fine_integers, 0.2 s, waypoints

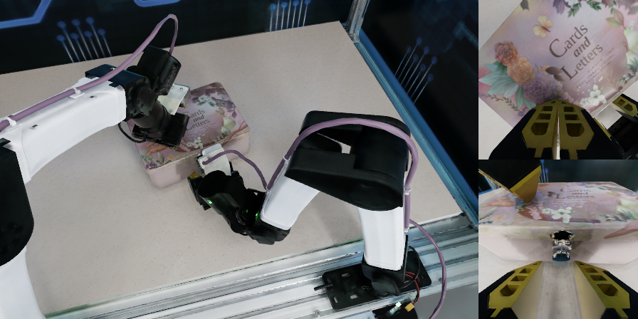R 305 -28 31, 87 25 -42, 27 -96 -1, 42. L 365 31 98, 28 -18 -94, -50 -86 2, 0. Camera -103 -8 702, 53 -13 -84, -23 -97 0
30484,-2781,3120,-24997,-3301,-16006,4197,36540,3111,9837,28937,-7786,4897,0

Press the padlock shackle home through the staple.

26616,-3915,4620,-25077,-3369,-15950,4205,36170,3714,13337,28903,-7784,5143,1360
